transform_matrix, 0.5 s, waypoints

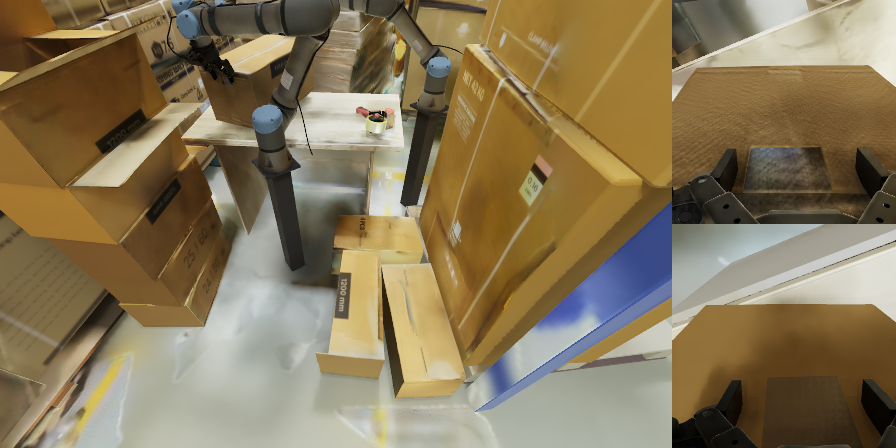R 632 39 255, -16 25 -95, -86 -51 1, 88. L 343 519 258, 16 -26 -95, 86 51 1, 88. Camera -1054 850 745, 58 -37 -72, -56 -83 -2
right matrix: 0.488 -0.858 -0.159 0.632 -0.820 -0.513 0.254 0.039 -0.300 0.006 -0.954 0.255; gripper: 0.088
left matrix: -0.486 0.859 0.161 0.343 0.819 0.512 -0.260 0.519 -0.306 0.006 -0.952 0.258; gripper: 0.088

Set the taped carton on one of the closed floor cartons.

right matrix: 0.494 -0.854 -0.162 0.595 -0.813 -0.520 0.261 -0.068 -0.308 0.003 -0.952 0.288
left matrix: -0.494 0.854 0.164 0.302 0.814 0.521 -0.258 0.404 -0.306 0.005 -0.952 0.287
